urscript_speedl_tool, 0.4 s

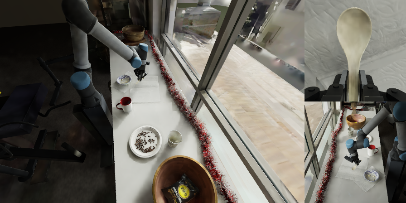R -113 744 881, -17 97 -19, 91 8 -41, 11. Camera 836, 0 77 64, 100 0 0

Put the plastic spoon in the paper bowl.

speedl(in_tool([-0.069, -0.330, 0.032, -0.16, -0.28, -0.04]), a=5)
rq_move(255)
